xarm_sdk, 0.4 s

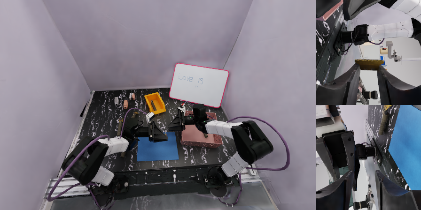R 267 -33 153, 9 97 -22, 9 -23 -97, 34. L 187 8 185, 3 -100 -4, -14 -4 99, 25. Camera -124 68 826, 64 -4 -76, -5 -100 1
right.set_servo_cartesian([266.9, -33.3, 152.9, -103.0, -6.1, -3.7])
right.set_gripper_position(338)
left.set_servo_cartesian([186.8, 8.2, 184.6, 92.4, -8.1, 1.2])
left.set_gripper_position(248)

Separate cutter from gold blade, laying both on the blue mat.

right.set_servo_cartesian([237.6, -33.4, 188.9, -92.2, -9.7, -1.5])
right.set_gripper_position(337)
left.set_servo_cartesian([186.8, 8.2, 184.6, 92.4, -8.0, 1.1])
left.set_gripper_position(0)
